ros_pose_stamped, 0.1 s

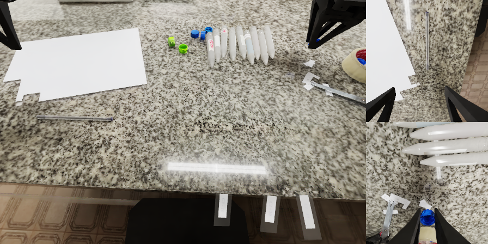R 536 -244 53, -2 -1 -100, 98 -20 -2, 20. L 388 265 119, 1 0 -100, -100 3 -1, 69. Base. Camera 220 27 258, 50 0 -87, 1 -100 1
right_pose: {position: {x: 0.5362, y: -0.2439, z: 0.0531}, orientation: {x: -0.773, y: -0.634, z: 0.012, w: 0.001}}
right_gripper: {position: 0.0196}
left_pose: {position: {x: 0.3881, y: 0.2652, z: 0.1190}, orientation: {x: -0.695, y: 0.719, z: -0.003, w: 0.006}}
left_gripper: {position: 0.0692}
base: {forward: 0.0000, left: 0.0000, turn_left: 0.000}

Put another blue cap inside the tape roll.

right_pose: {position: {x: 0.5315, y: -0.2575, z: 0.0540}, orientation: {x: -0.787, y: -0.617, z: 0.011, w: -0.001}}
right_gripper: {position: 0.0000}
left_pose: {position: {x: 0.3880, y: 0.2651, z: 0.1190}, orientation: {x: -0.694, y: 0.719, z: -0.003, w: 0.006}}
left_gripper: {position: 0.0696}
base: {forward: 0.0000, left: 0.0000, turn_left: -0.002}
